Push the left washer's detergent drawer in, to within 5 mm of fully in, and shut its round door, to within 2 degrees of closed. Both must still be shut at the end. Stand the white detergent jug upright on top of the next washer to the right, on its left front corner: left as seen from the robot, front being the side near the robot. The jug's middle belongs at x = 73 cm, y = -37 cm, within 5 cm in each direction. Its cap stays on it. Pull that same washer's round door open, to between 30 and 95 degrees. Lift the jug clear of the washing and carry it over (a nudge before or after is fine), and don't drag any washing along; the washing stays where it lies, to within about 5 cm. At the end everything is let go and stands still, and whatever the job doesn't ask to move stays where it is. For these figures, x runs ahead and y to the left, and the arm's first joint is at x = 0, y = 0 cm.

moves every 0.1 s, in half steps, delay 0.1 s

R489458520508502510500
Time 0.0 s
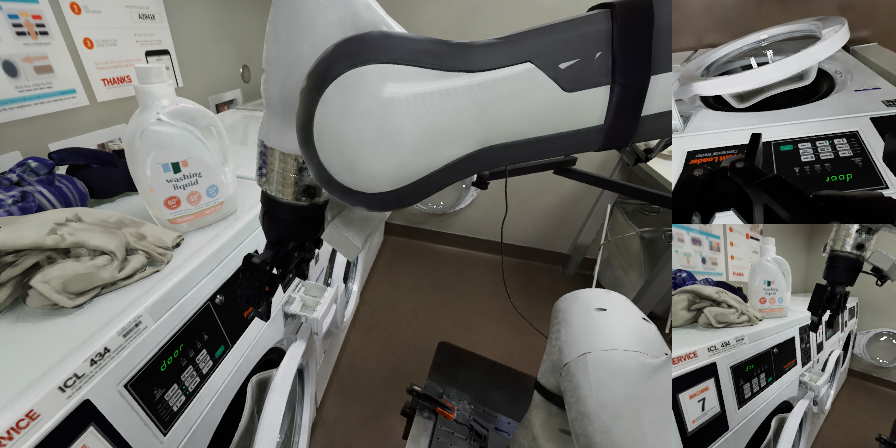C532 R480581327483598499457491410084e605508288

R478414542514504520500
R467374562520506527500
R464350574525508533500
R465344578527508533500
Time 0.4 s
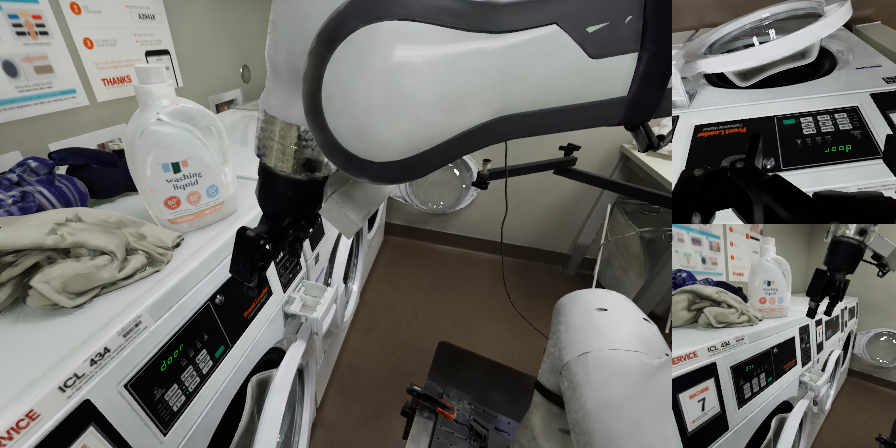C532 R476568333472596506456492410084e607509286

R465346578527508533500
R463348578527508533500
R461348579527508533500
R460350581526508531500
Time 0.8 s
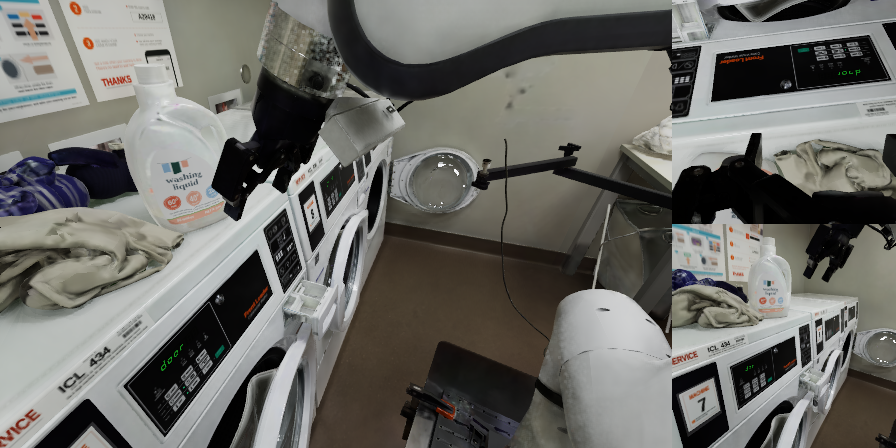C532 R470546343456588518454495411084e608510284

R458352582526508531500
R446360590526510531500
R434370597524512528500
R426400595520512521500
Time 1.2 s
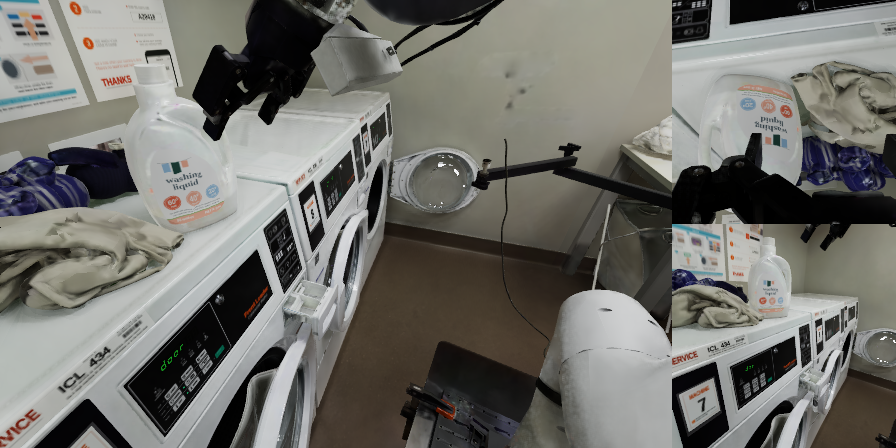C532 R466527352444578529451497413084e607510284

R420424592517512516500
R417440587513512513500
R432456568510510511500
R433462566508510508500
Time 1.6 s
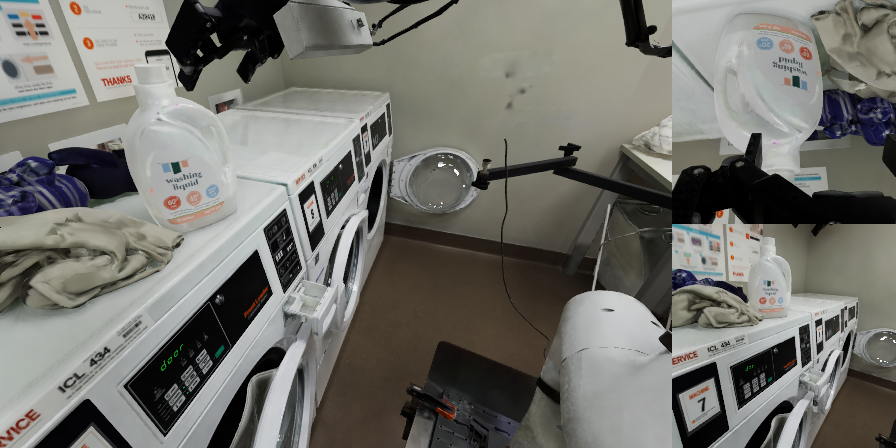C532 R457517363439570537448499415084e599506287

R430462568508510508500
R425462573508512508500
R434466562508510508500
R437470559506510508500
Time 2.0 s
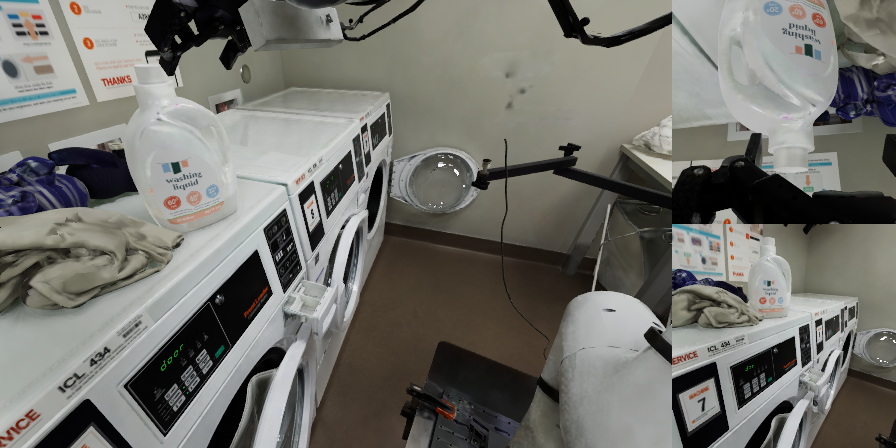C532 R447514372438567541444499417084e589504292

R444472552507510506500
R450470548507508506500
R455472541507508506500
R461474536505506505500
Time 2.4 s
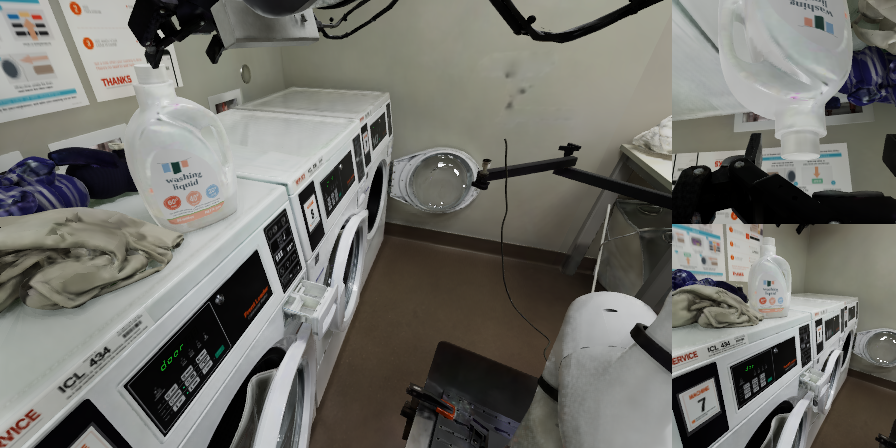C532 R442513377438565544442500418084e583503295

R468476531505506505500
R471476528505506505500
R473478526505506505500
R476478525505506505500
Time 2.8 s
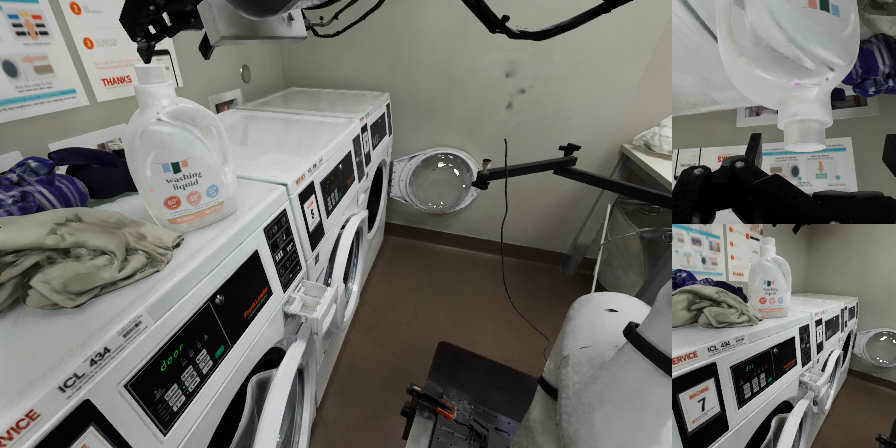C532 R438512381438564545441499419084e579502297

R476478525505506505500
R478480522505504503500
R483482519505504503500
R486482515503504503500
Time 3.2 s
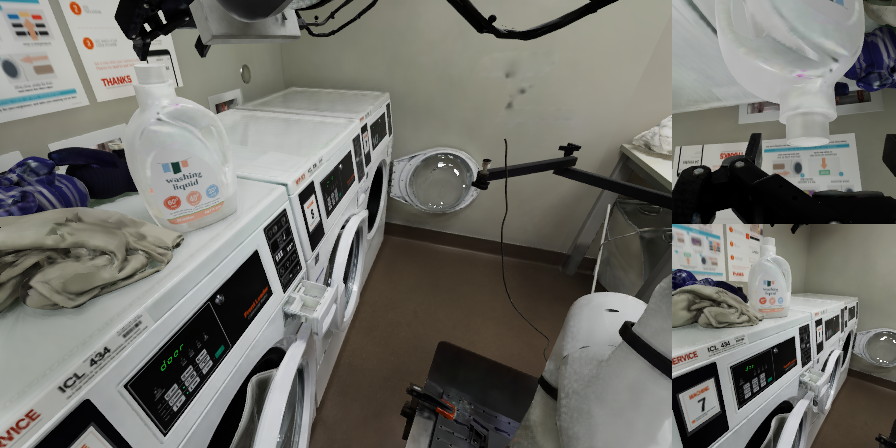C532 R436511382438563546440499420084e577502298

R488484514
R491484512
R491484510
R492486508
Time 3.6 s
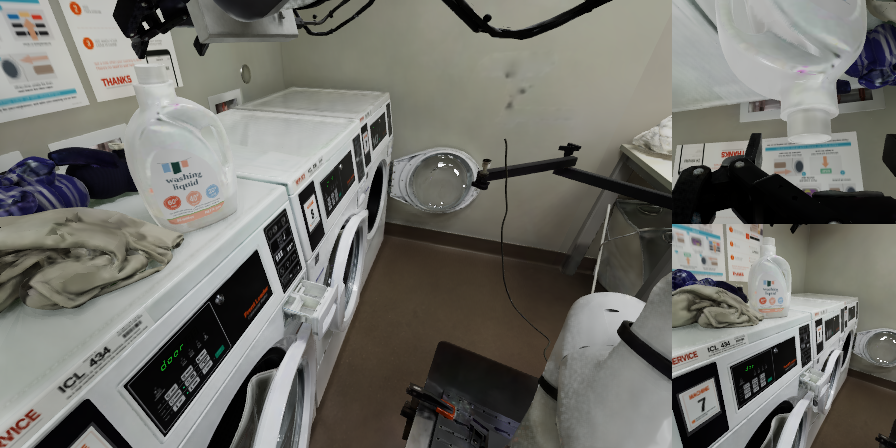C532 R435510383438563547439499421084e576502299

R492492506
R495496503
hold
hold
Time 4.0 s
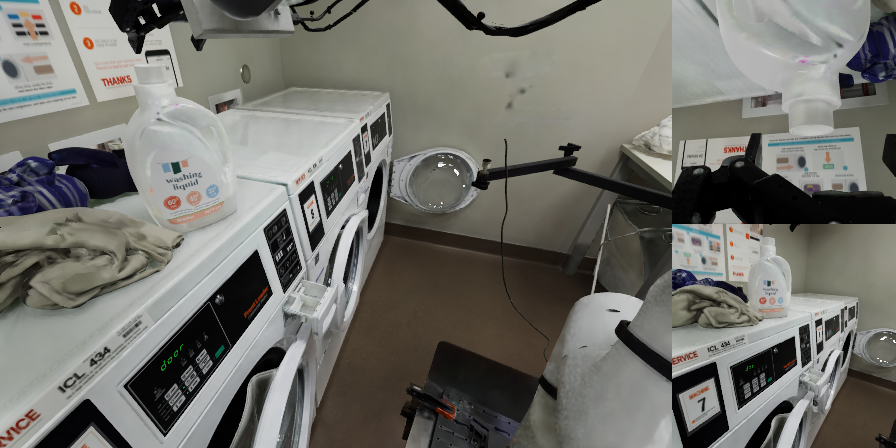C532 R434509384438562548439500421084e575502299

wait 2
R487516511
R472530522
R457546533
R448554539
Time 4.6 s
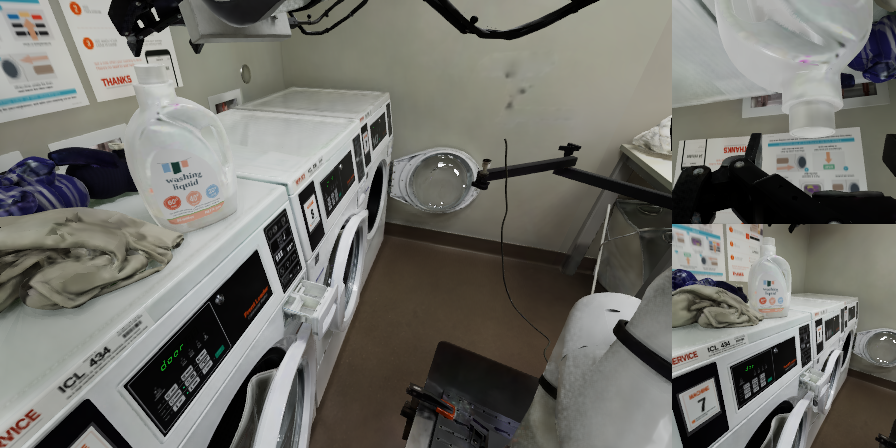C532 R432512386438562548439500421084e573502301

R460538530
R463532526
R468524523
R468522521
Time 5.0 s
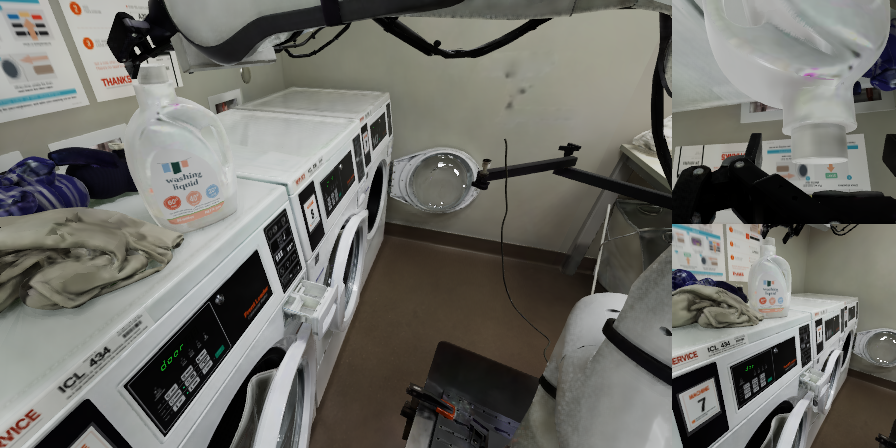C532 R426518390438562548439500421084e568503304

R476516515
R478514513
R483512512
R483510512
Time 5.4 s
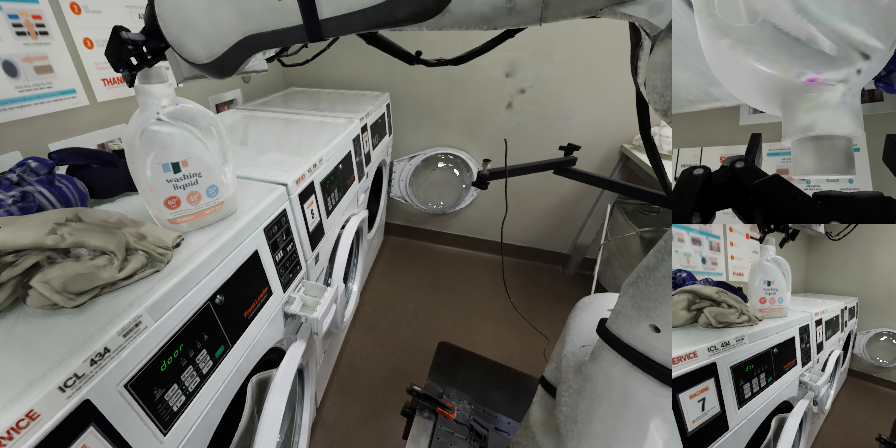C532 R423521393438562548439500421084e565503307

R485510513
R485510511
R485510511
R485510511
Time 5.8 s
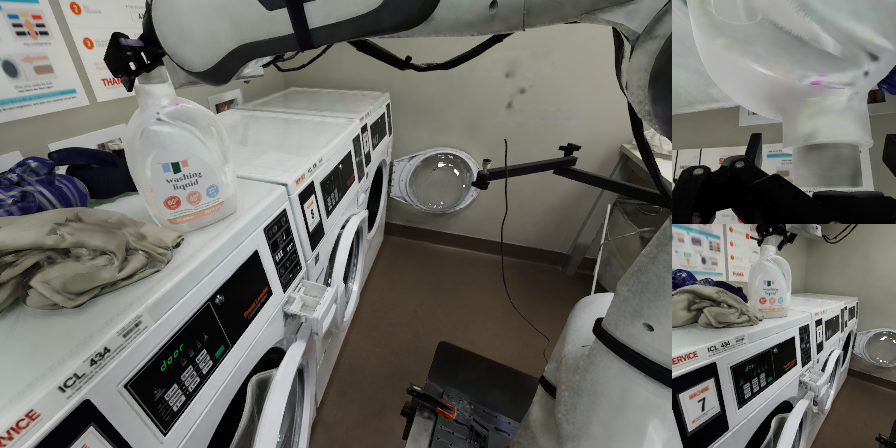C532 R421523394438562548439500421084e563504308

R488508507
R491504504
R495500503
hold
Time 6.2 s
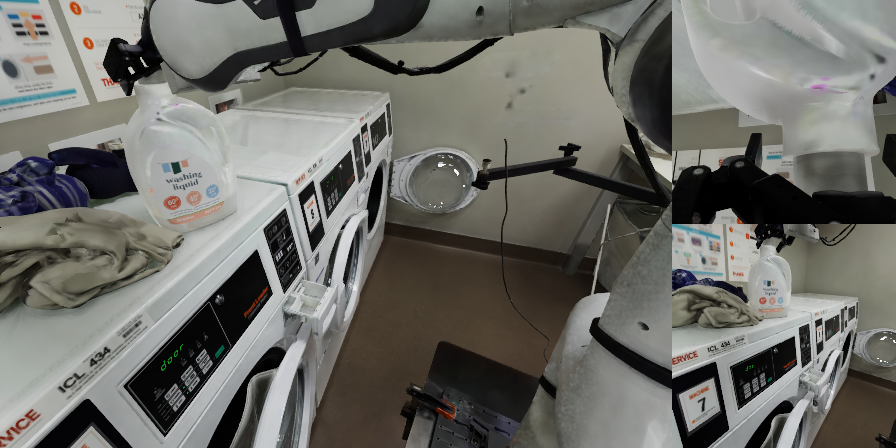C532 R419524395438562548439500421084e562504309

hold
hold
hold
hold
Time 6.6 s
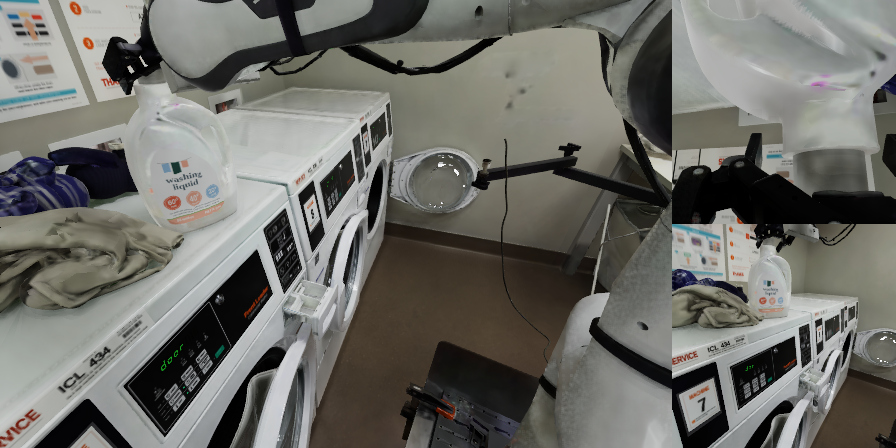C532 R419524396438562548439500421084e561504309

hold
R500502500500498500460
R500502500500498500460
R500500500500498500460
R500500498502498500460
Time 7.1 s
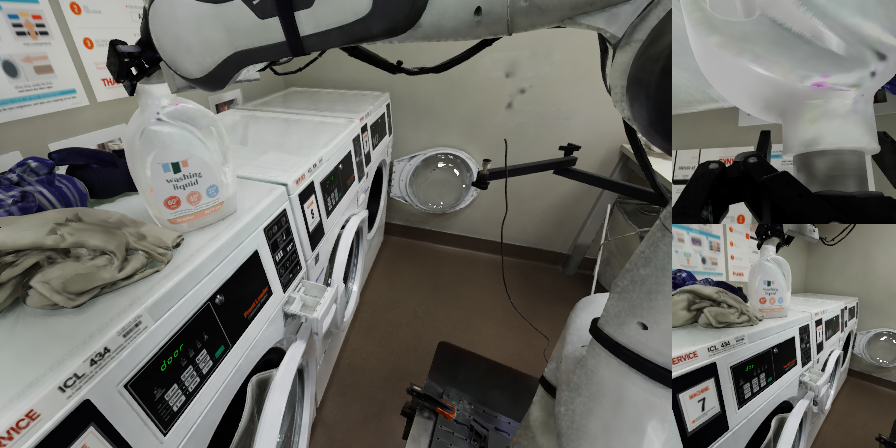C532 R419524396438562548439500421068e561504309

R500500500500498500460
R500502500500498500460
R502502500500498498460
R502504500500498498460
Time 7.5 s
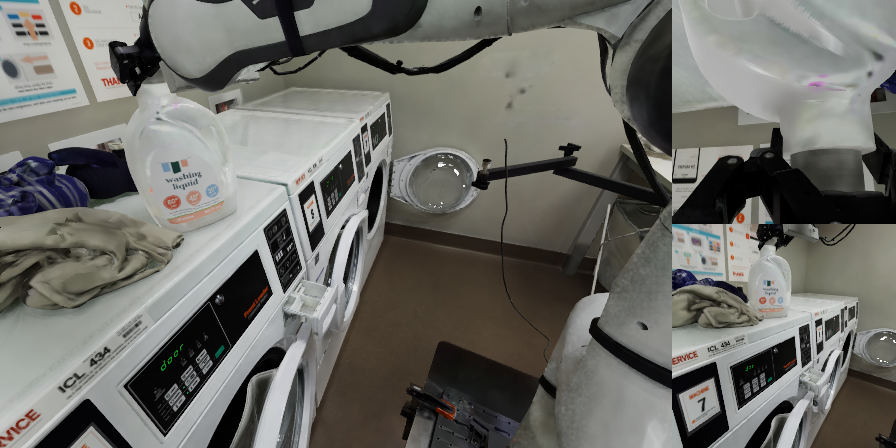C532 R419524396437561548439500421056e561504309

R502504500500498498460
R502502500
R502502500
R502502500
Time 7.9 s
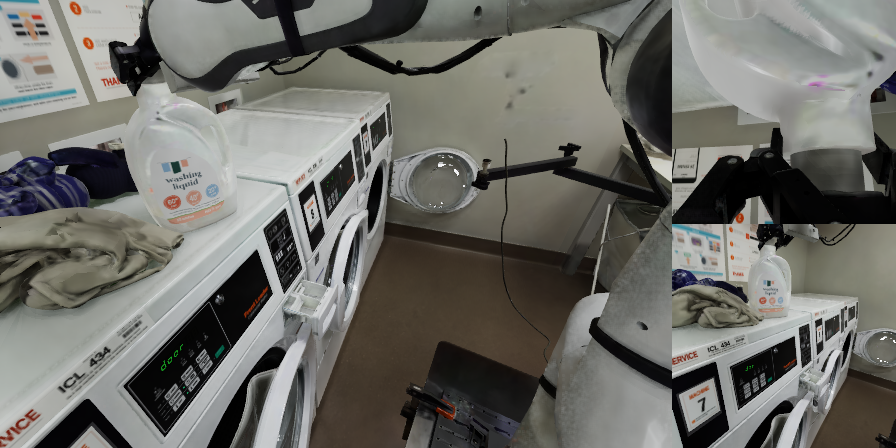C532 R419524395437561548439500421056e561504309

hold
hold
hold
hold
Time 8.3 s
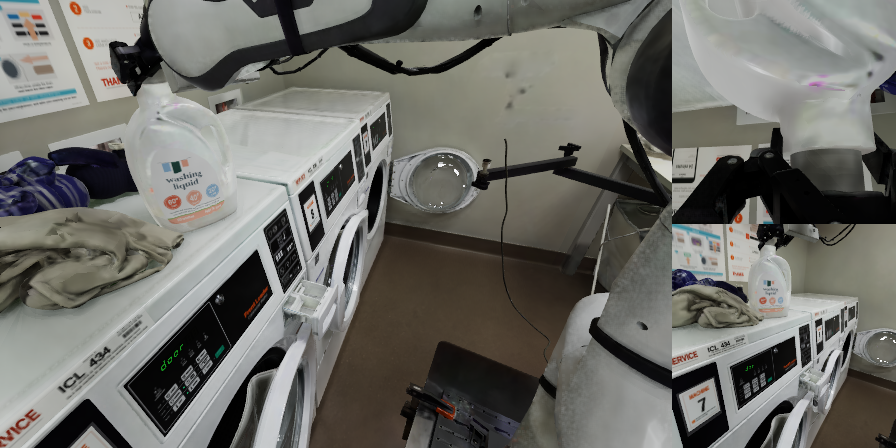C532 R419524396437562548440500420056e561504309

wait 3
R500476498
R500448498
R500420498
R499394498
R493400496501502506490
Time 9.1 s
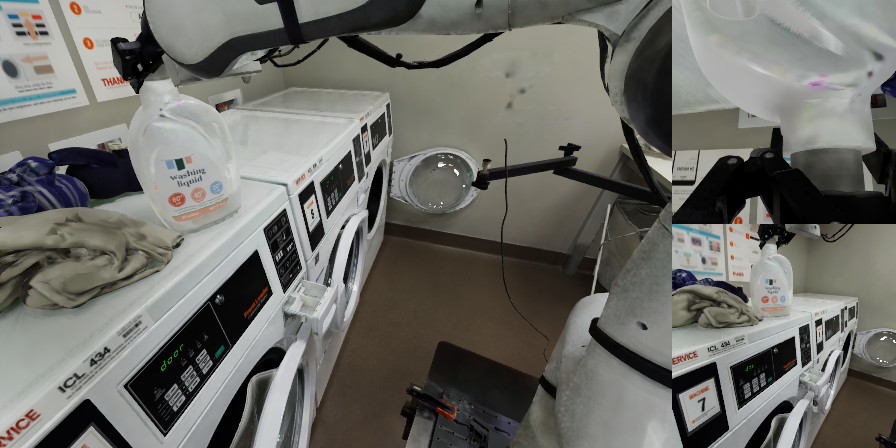C532 R420522396439564548440502420056e561504309

R489422493500500508490
R487446495500500508490
R487462495498500508490
R489464495499502506490
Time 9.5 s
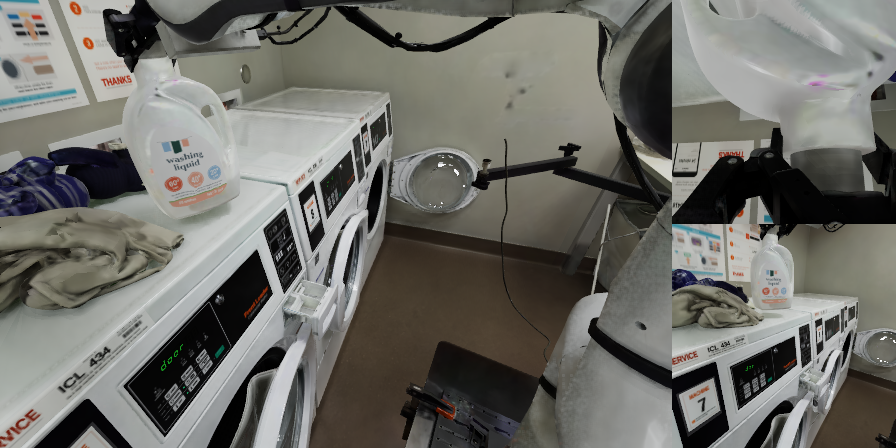C532 R421515396439563548440502420056e561504309

R489460493501502506490
R491462494501502506490
R495474495
R499488498
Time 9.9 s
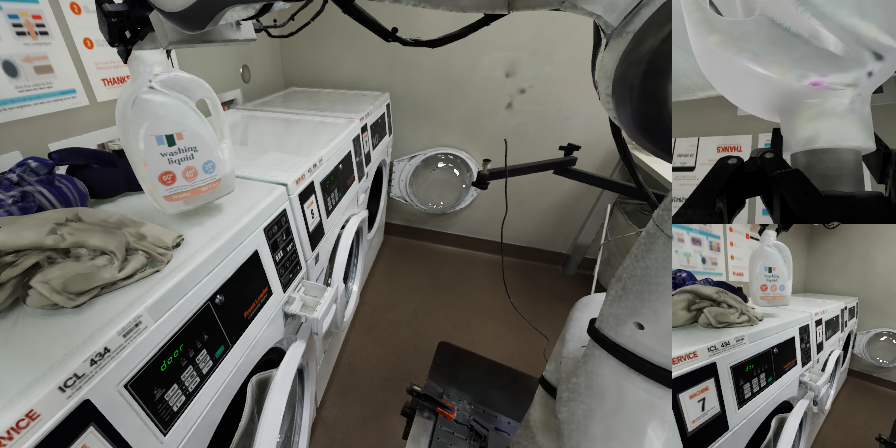C532 R419511396438562548440501420056e560505310

hold
R500504502
R500504502
hold
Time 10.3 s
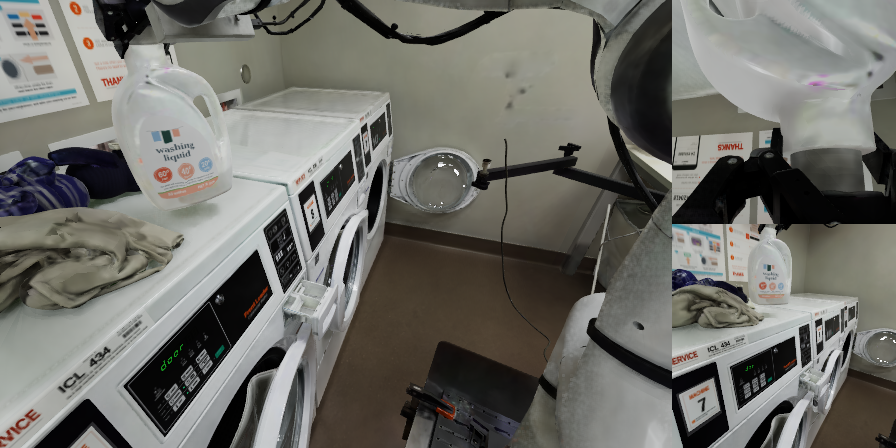C532 R419511395438562548439500421056e560505310

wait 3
R514498528
R526498556
R531498569
R534498582500500500490
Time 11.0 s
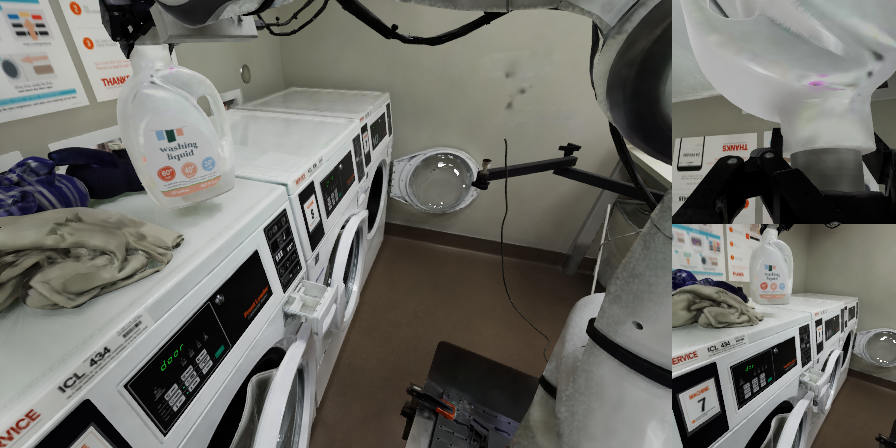C532 R421510399438562549438500422056e559505311

R533496586
R527496576
R527496578502498500490
R528496581
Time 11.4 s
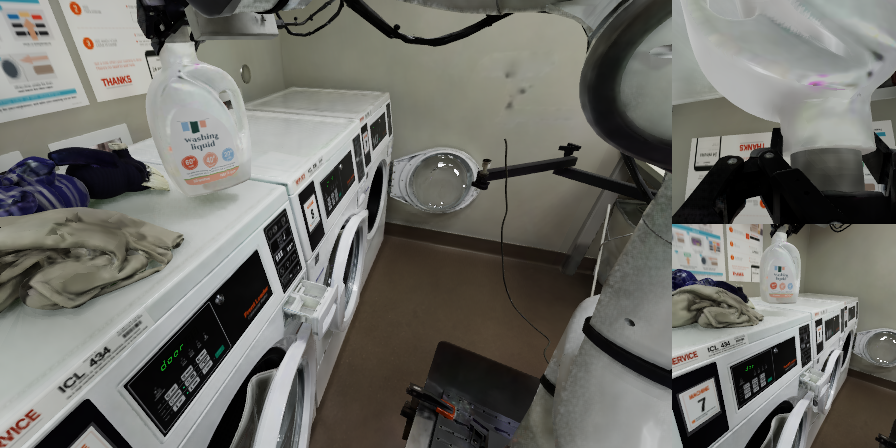C532 R427510411439562550436499423056e559505313

R524496573
R527496578
R528496583500496498490
R525496576
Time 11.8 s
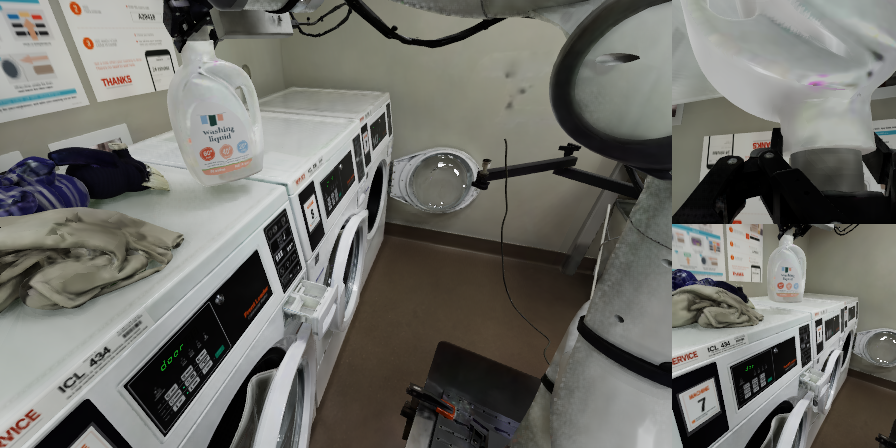C532 R431510423440562551435500424056e557507317

R526494582500498500490
R527494585
R525494578
R526494582502498500490
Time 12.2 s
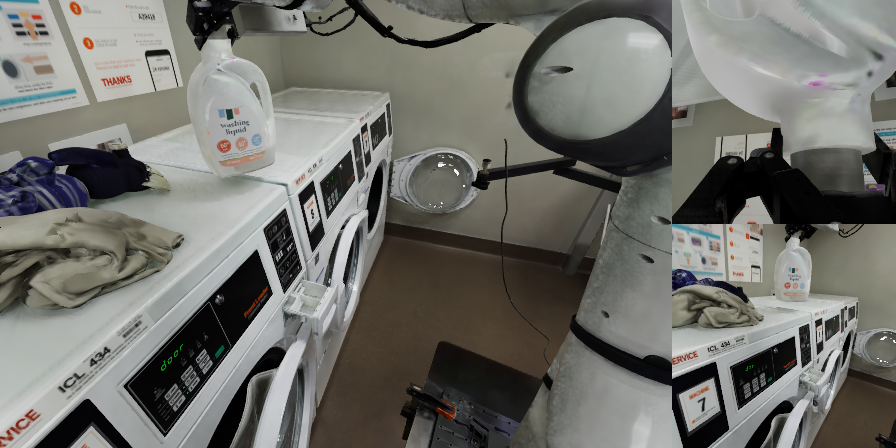C532 R436510434441562551434499425056e555508321

R527492585
R523492577
R526492582
R526492589502498500490
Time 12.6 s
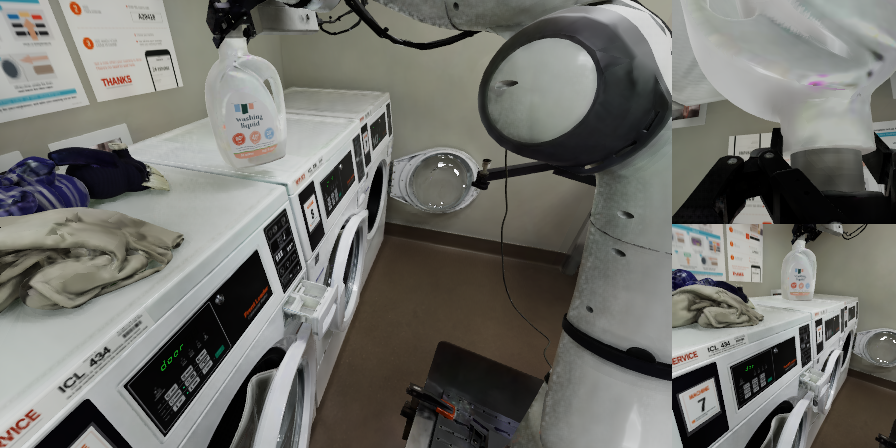C532 R441509446441562552433500425056e552511327

R524492582
R523502584
R523510586
R518512572
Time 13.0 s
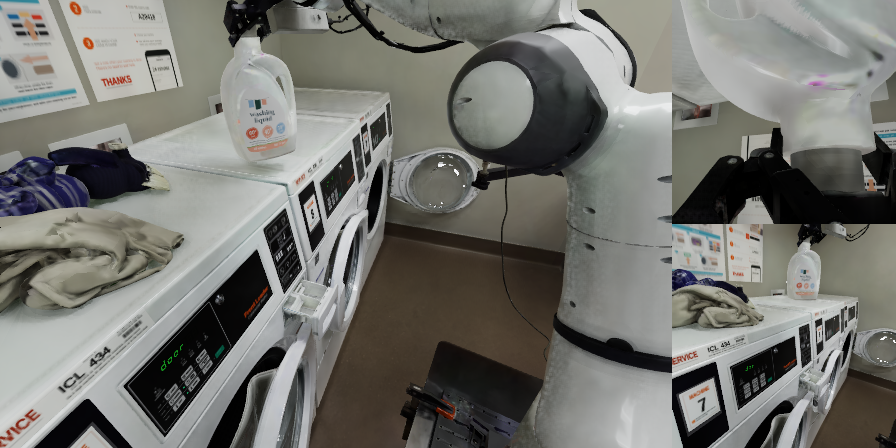C532 R447510459442563553432500426056e549515334

R515528559
R508536543
R505540530
R503526521503496505490
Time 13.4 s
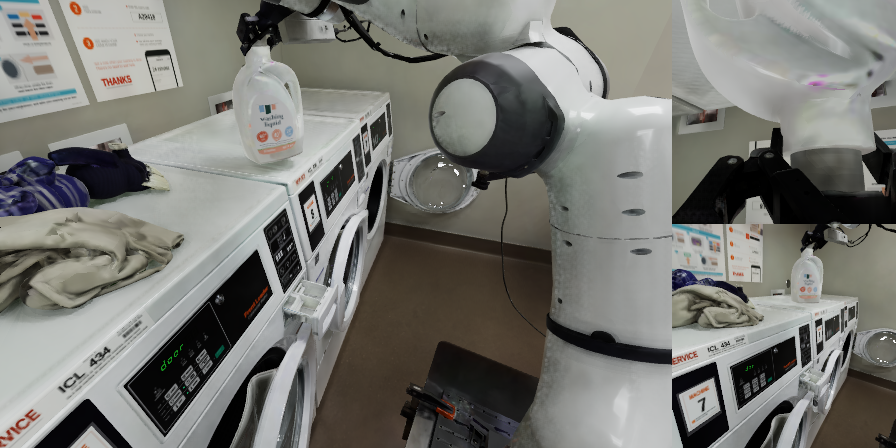C532 R449515466443564552433500426056e548518339

R503522515503498505490
R504522511503498505490
R504524507503498505490
R504522507505496505490
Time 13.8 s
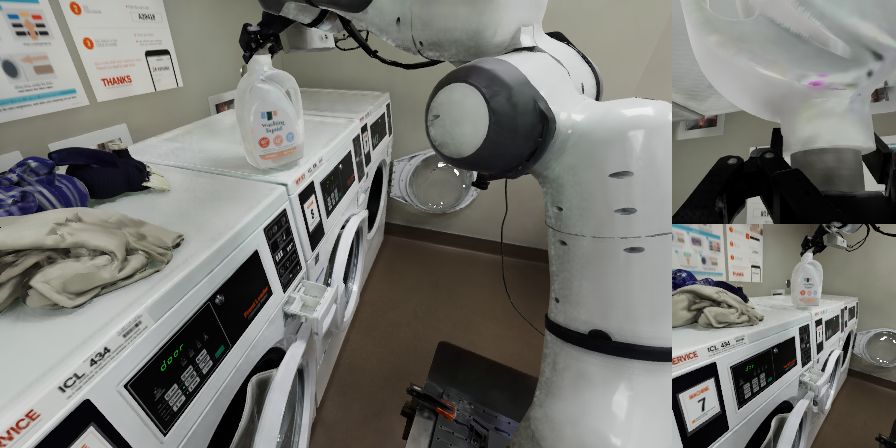C532 R449520468443564552433500426056e548519340

R505520505505496505490
R506518501505498505490
R506518499503498505490
R507518498503498505490
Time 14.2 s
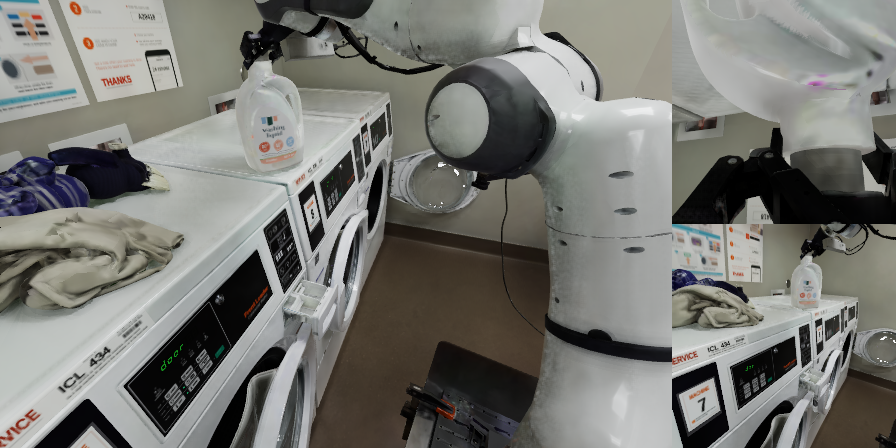C532 R449523469443564552433500426056e548519340

R507514496503496505490
R508508494503496505490
R508508492
R508508492
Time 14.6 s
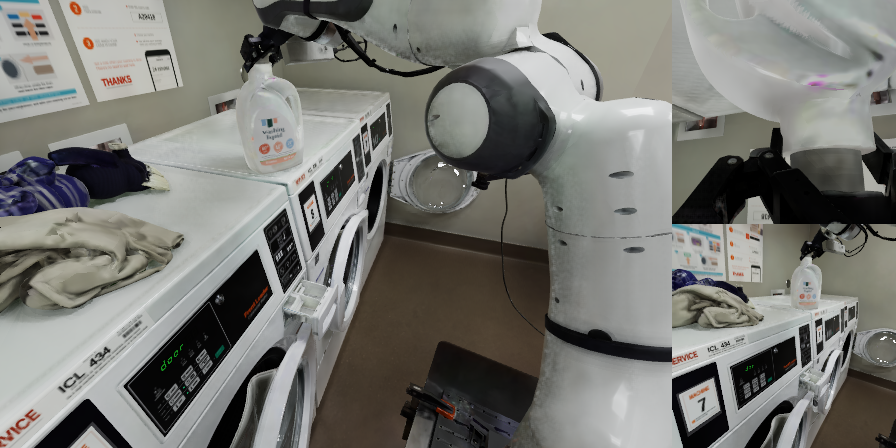C532 R448524469442563552433500426056e548519340

R508508492
R508508492
R510510492
R510512492
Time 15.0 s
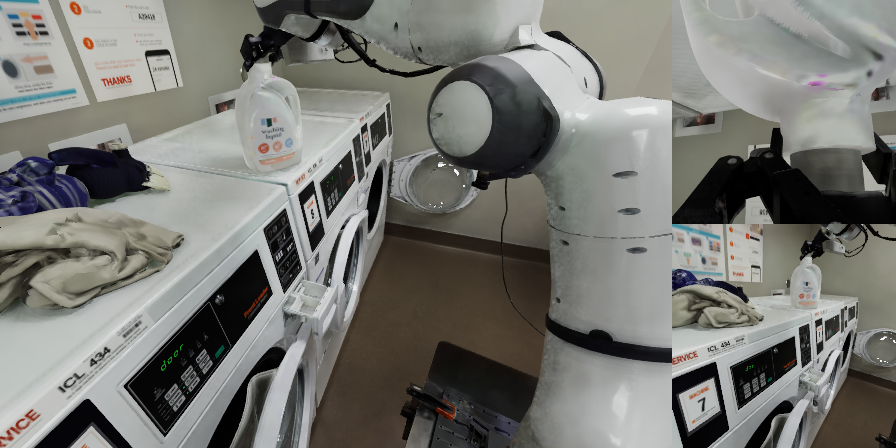C532 R448523469441561552434500425056e548519339

R508516494
R503514497
R500510500
R500512502
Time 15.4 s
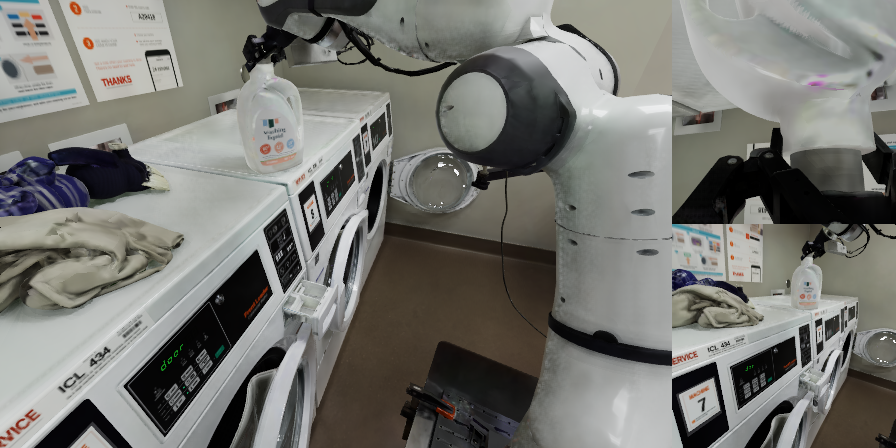C532 R450523468440561552434500425056e550517338

R500512502
R500512502
R500512502
R500512502
R500510502
R500510502
R500510502
R500510502
R500510502
R500510502
R500510502
R500510502
R500510502499500498528
R500510502499500498528
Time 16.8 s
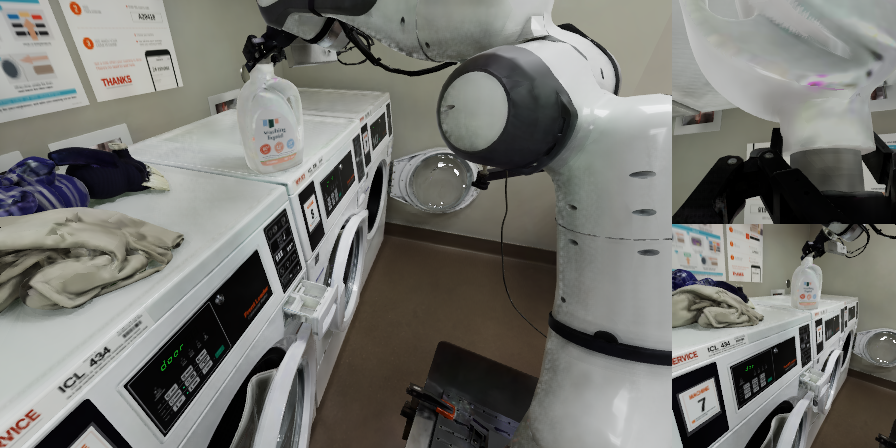C532 R450523468440561552434500425056e550517338

R500510502499500498528
R500504502499500498522
R498492500500500500513
R499484498
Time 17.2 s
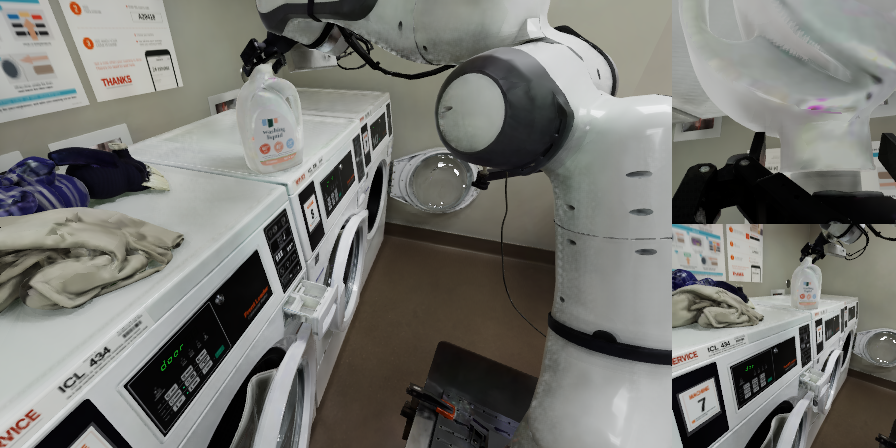C532 R450527468441562551434499425085e549517338

R499484498
R499486498
R500490498
R500494498
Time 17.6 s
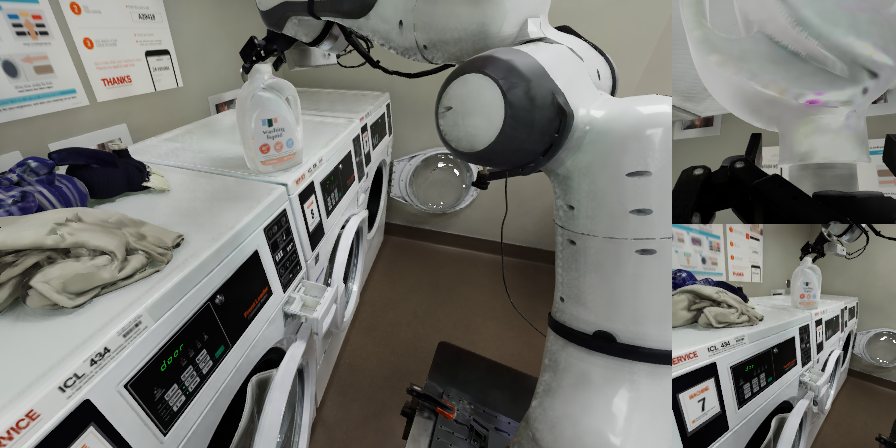C532 R450525468441562552434500425084e549517338

hold
hold
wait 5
R521480482
R542458463
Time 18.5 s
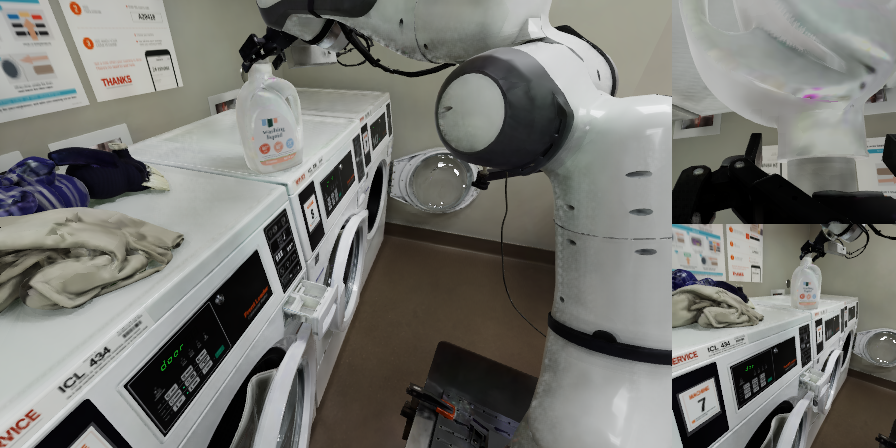C532 R450524468440562552434499425084e550517338

R563440445
R578432432
R581446421
R576462415497500495500
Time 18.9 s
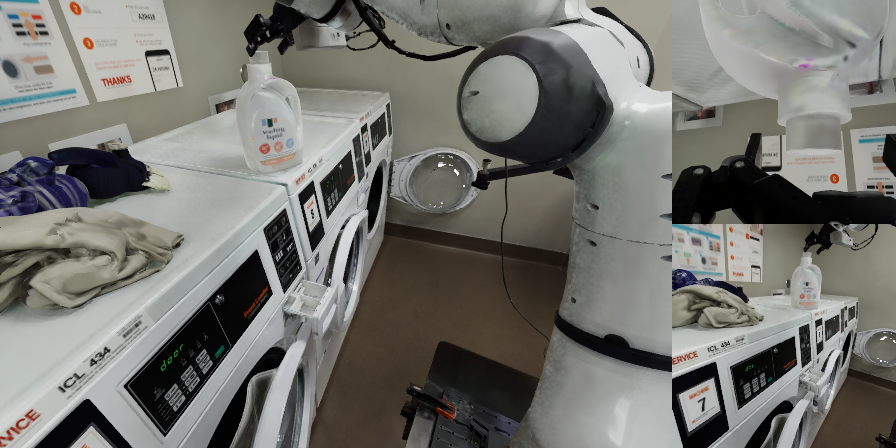C532 R456514463440561552434499425084e554513333

R564480421496500493500
R553504416494500490500
R544522410493502488500
R538534400493502488500
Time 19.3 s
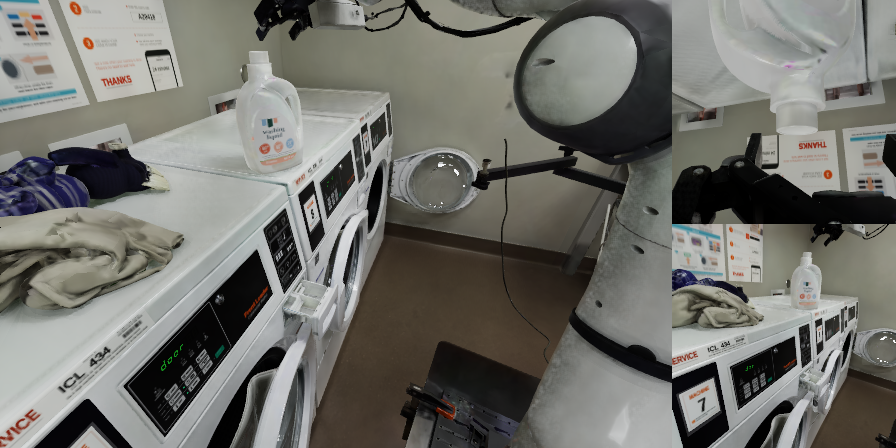C532 R464508452441563551434499425084e561507323

R527530422494500490500
R522536417494500490500
R520542414492500490500
R518548406493500488500
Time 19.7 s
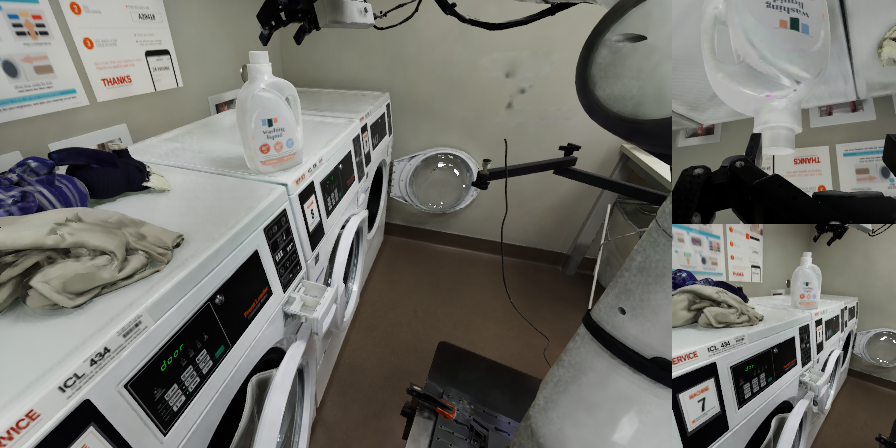C532 R468510441444568548434499425084e567504315

R515540419494500490500
R518540416495500488500
R521542412493500488500
R521546404493500488500
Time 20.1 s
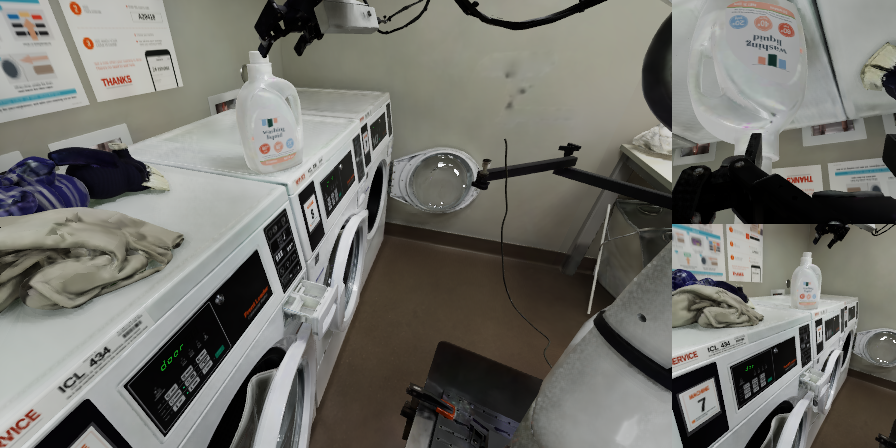C532 R469515430447572545434499425084e571503308

R517538420494500490500
R518538418495500488500
R519540414495502488500
R518544406495502488500
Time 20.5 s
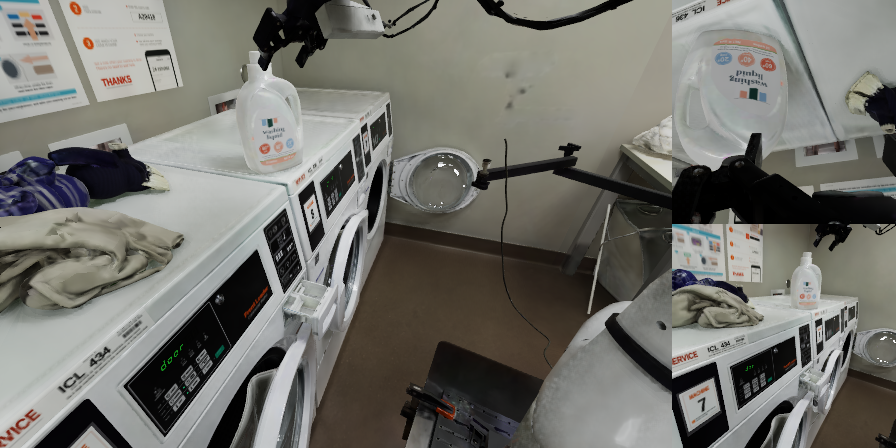C532 R471520418451577541434499425084e576502301

R515536421496500491500
R517538420496500491500
R518540418495500488500
R518544410493500486500
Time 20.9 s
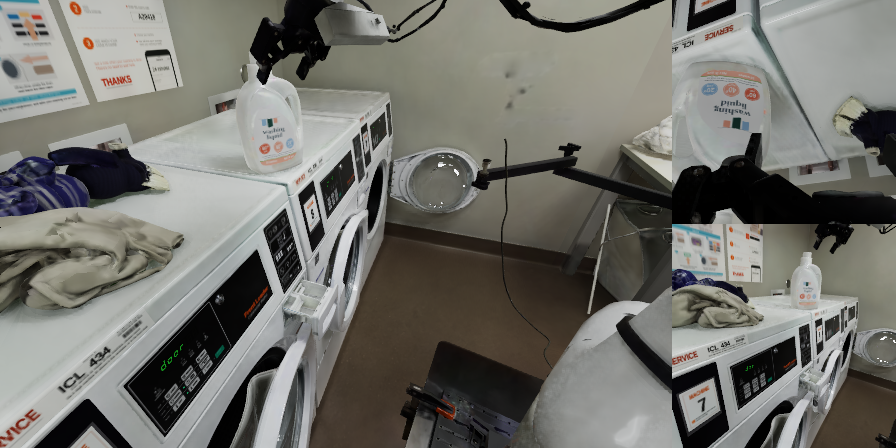C532 R473524407455581538434498425084e580502295

R514536425496500489500
R513544427496498489500
R515552428496498489500
R517564422495496488500
